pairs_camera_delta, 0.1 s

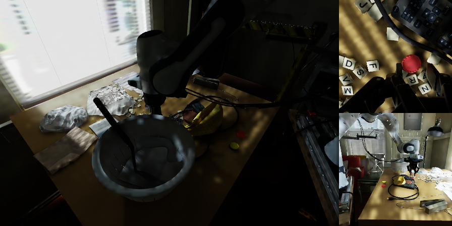R -53 44 697, 0 77 64, 30 61 -73, 40. Camera 520, 0 -76 -65

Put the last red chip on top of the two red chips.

position x=+1 y=+1 z=+2 rotation rx=-0.1 ry=-0.1 rz=-0.1 grip=-1
